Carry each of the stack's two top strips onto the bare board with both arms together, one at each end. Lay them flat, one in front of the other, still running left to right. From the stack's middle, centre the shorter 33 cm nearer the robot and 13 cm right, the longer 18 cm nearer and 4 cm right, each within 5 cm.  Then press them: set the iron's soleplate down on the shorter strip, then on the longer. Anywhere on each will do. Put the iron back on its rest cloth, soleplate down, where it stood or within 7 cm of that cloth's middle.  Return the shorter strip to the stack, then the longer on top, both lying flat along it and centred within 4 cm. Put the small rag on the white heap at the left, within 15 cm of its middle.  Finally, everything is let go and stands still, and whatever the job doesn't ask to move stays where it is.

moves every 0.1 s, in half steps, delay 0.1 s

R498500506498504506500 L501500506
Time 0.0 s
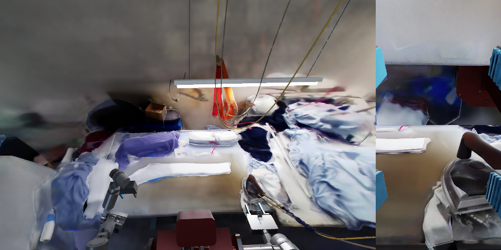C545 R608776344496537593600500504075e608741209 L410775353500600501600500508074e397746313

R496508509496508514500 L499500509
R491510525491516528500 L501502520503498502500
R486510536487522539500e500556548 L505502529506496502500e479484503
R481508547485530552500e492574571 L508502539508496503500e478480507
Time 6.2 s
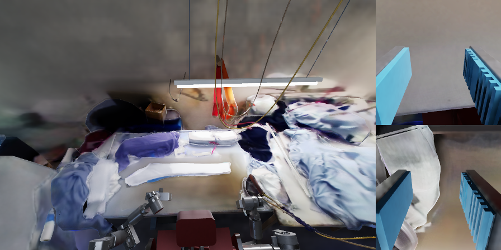C545 R602806353499597526400500496035e595771283 L463793358507595531600493498037e420761303

R498522518
R499512504
R499506502501500498465
R500502500501500498465
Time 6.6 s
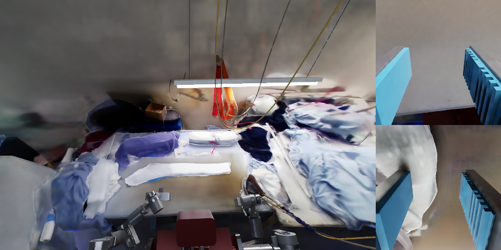C545 R601810357499596526400500496023e598771284 L463793358507595531600493498037e420761303

R500500500500500500489
R500500500500500500492
R500500500500500500492
R500500500500500500492
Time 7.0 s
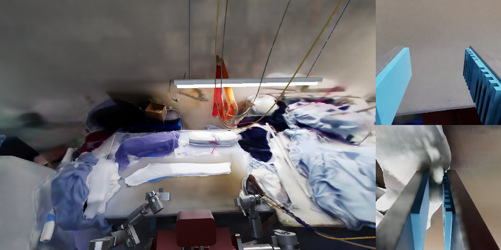C545 R601810357499596526400500495009e598771284 L463793358507595531600493498037e420761303

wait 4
R493500500
R486500500
R468496501
R455496499
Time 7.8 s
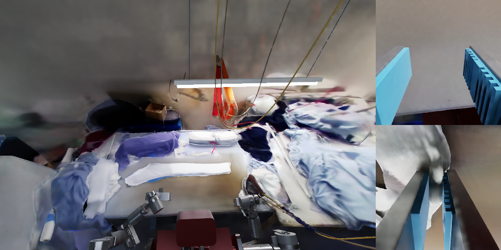C545 R598810357499596527400501496009e597771284 L463793358507595531600493498037e420761303

R437496505e490496505
R425496509501500503492e488496511
R416496512
R408496517502500504492
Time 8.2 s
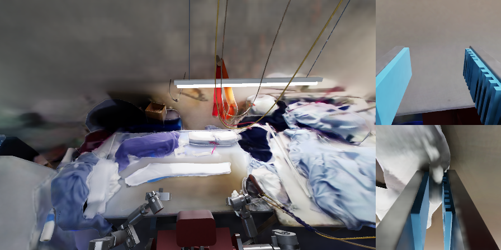C545 R584810358498597526400499496009e593770285 L463793358507595531600493498037e420761303

R403496518
R403498518502500504492e476488522
R404496516501498506492e484488525
R405498514502498504492
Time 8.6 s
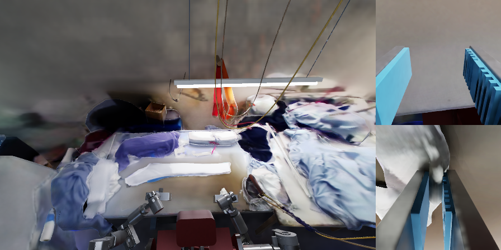C545 R563809362496596528400497496009e584767288 L463793358507595531600493498037e420761303

R402498510502500504492
R403498506501500506492
R402498503e479482525
R400498499502498504492e497482538
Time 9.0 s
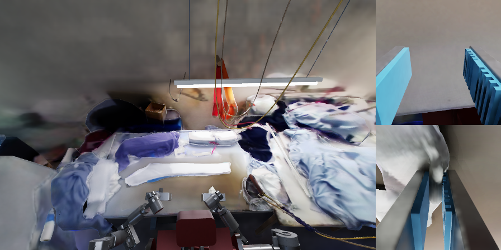C545 R541809363492596529400493497009e576764292 L463793358507595531600493498037e420761303

R403500502504498505492
R403502502
R410500499501498503492e493466558
R419498500
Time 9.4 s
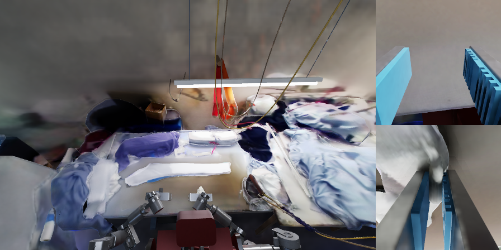C545 R520809363489595530401490496009e574758301 L463793358507595531600493498037e420761303

R436500499502500501492
R448500495
R467500495
R481498500
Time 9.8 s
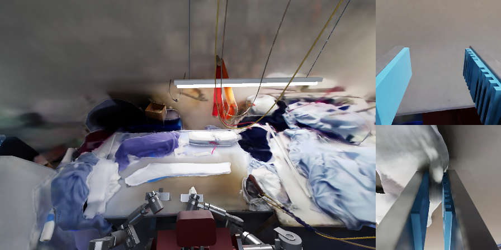C545 R507809362488594531401489496009e572751311 L463793358507595531600493498037e420761303

R492500502500498500518
R499500502500498500518
R500500500500500500506
hold
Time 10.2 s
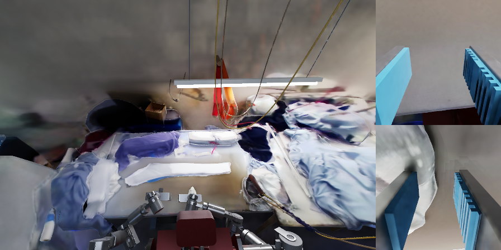C545 R505809362487594531401488495026e571749313 L463793358507595531600493498037e420761303

hold
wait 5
R503490499 L506502499
R503480499 L510502499
R516466501 L523502501499502497500
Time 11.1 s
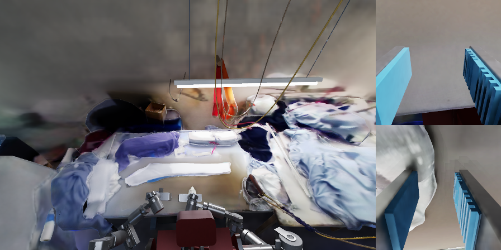C545 R505808362487594531401488495026e572749314 L463794358507595531600493498037e421761303

R532454502e536490533 L536504504
R563458503e561500535 L550504504e543500500
R588462505 L559504505501502496500e548500500
R602468502 L563504505500502493500
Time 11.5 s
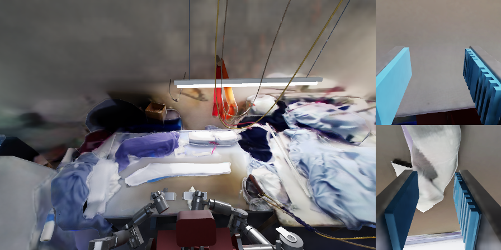C545 R514799362487594531401488495026e581748319 L472795359509595531600491498037e427761303

R607472501 L564504504499502494500
R610474500499502497500 L569506504
R612476501499504494500 L568508506499502497500
R611478498497504491500 L568512506
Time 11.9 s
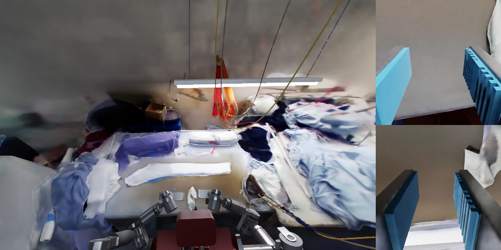C545 R538792363489594531401489496026e597752320 L487796360513595530599488496037e436759304

R612478497495504490500 L569516504
R603480496497504491500e538510489 L564514504
R595482497497504491500e530510486 L559512505
R564490497495502492500 L541510503e517486511
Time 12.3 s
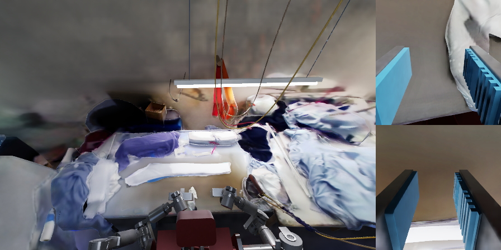C545 R561787362496596528400497499026e608753319 L501800361513595530599487496037e444756305

R540492497 L525506502e505490510
R520496499 L511502502
R506500502
hold
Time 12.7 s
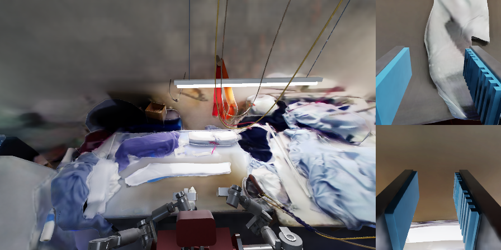C545 R569786362499596527400499500026e612753318 L505801361513595530599488496037e447755306

hold
L500512500500496500500
L500526500501492498500
L499538497501490498495
L499546497500488500495
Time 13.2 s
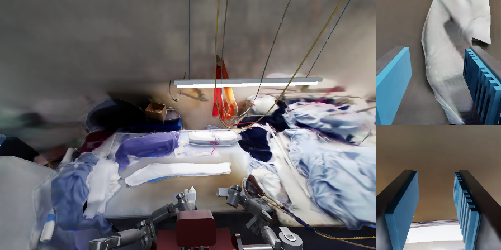C545 R569786362499596527400499500026e612753318 L506804361513594531599486500036e447755305

L500532500499494502500
L498516499
L500506500500500500467
L500502500500500500467
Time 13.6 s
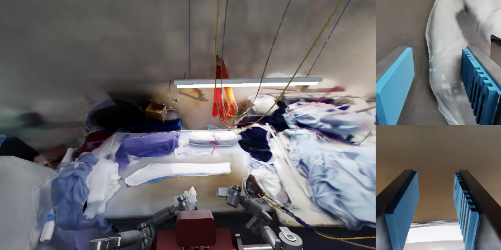C545 R569786362499596527400499500026e612753318 L506810361511594531599487504021e447757303

L500500500502500501491
L500502500500500500492
L500502500500500500492
L500500500500500500492
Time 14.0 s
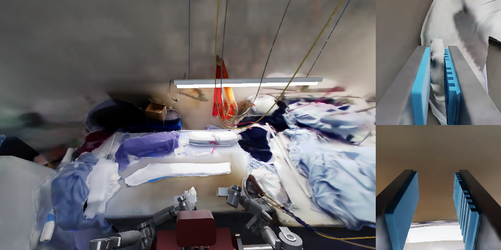C545 R569786362499596527400499500026e612753318 L506810361511594532599487504008e447757303

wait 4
L497488501
L493476500
L480454501
L469436504
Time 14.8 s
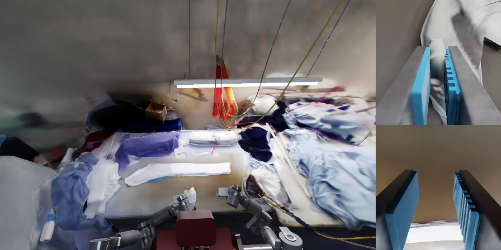C545 R569786362499596527400499500026e612753318 L504806361511594531599487504008e446756304

L447430508502496501492
L426428511
L410430513501496503492
L399432513501494503492
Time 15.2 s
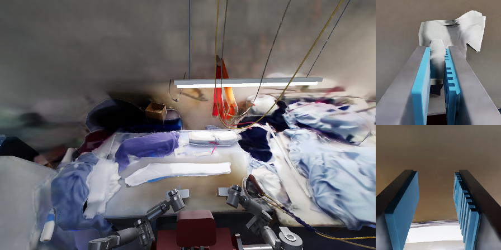C545 R569786362499596527400499500026e612753318 L491791363510594532599488506008e441755308

L390442514501492503492e434486531
L386452517501492503492e425484530
L375466519502494504492
L369480517502492504492
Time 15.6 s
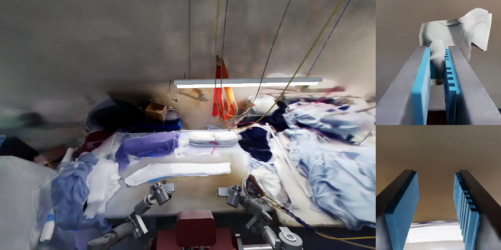C545 R569786362499596527400499500026e612753318 L467780366506594533599490511008e428753313

L365488517501492503492
L364492519501492503492
L361492519502490504492
L361492519502490504492
